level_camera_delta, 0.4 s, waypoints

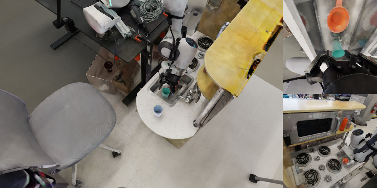R 143 945 498, -25 93 -26, 75 3 -66, 68. Camera 934, 0 89 45, 100 0 0

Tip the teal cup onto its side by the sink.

R505502499499502497501
